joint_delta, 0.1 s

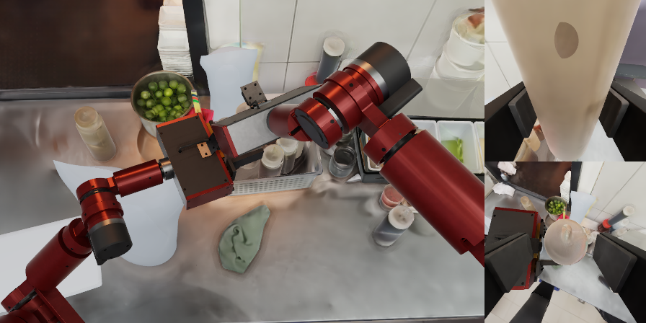R joints 41 104 131 42 -31 59 15, 466 -40 493, 51 22 -83, 40 -91 0, 64. L joints -121 -101 140 -105 -28 48 4, 476 -37 393, 36 -92 -12, -93 -37 0, 47. Camera 65 -11 1197, 42 -2 -91, -4 -100 0

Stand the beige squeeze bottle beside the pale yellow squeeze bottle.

R511496503506501506501501 L500500500500500500500456
